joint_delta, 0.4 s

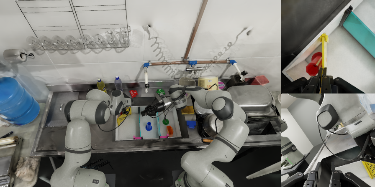R joints -42 57 48 -115 41 118 -112, 471 -30 107, -29 95 -14, 85 18 -49, 25. L joints -8 45 -7 -114 9 164 23, 580 131 -71, 7 -8 -99, -70 -71 1, 4. Camera -122 16 1250, 56 -3 -83, -5 -100 0

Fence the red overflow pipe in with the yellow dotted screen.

R500500500500500500500501 L496517504509501508499496
